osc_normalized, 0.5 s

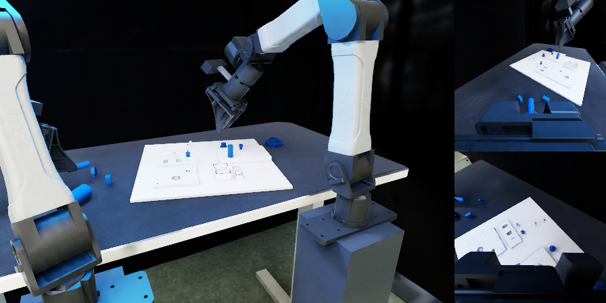R 395 -155 109, 52 40 -76, 60 -80 -2, 39. L 400 249 58, 37 -86 -34, -92 -40 1, 11. Camera -364 195 344, 85 -40 -35, -43 -90 -1

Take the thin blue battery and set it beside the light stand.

[0.171, -0.109, -0.015, -0.041, 0.113, -0.345, -0.07, 0.054, 0.175, -0.218, 0.022, -0.048, 0.112, 1.00]
